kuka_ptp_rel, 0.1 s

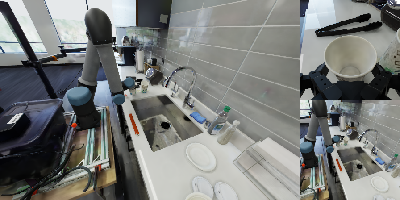R joints -183 -66 149 -190 -37 -70, 371 314 79, 21 79 -58, 97 -25 0, 85. Camera 201 -607 565, 31 77 -56, 94 -34 5

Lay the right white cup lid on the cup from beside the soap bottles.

PTP_REL {A1 -1.43, A2 -2.41, A3 0.75, A4 3.56, A5 0.34, A6 -2.35}
GRIP(84.8)
